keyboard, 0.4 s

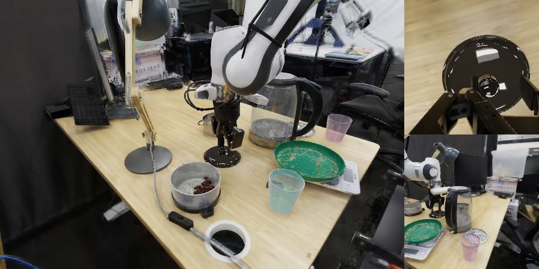R 68 372 570, 2 100 -1, 47 -2 -88, 54. Camera 406, -1 49 87, 100 2 0

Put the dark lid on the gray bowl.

-
